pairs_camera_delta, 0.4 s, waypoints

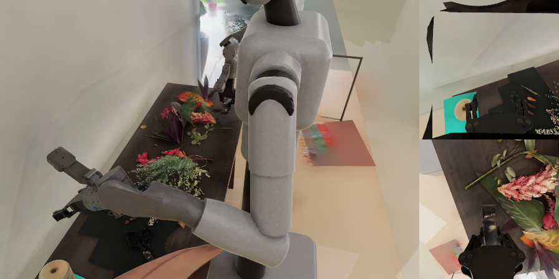R 82 -163 1461, -5 85 52, -93 -23 29, 24. L -354 161 789, -70 23 68, 48 -55 68, 72. Camera 848, 0 -78 -62

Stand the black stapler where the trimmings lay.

R: position x=-7 y=+27 z=-80 rotation rx=+0.2 ry=+19.0 rz=+15.4 grip=-10
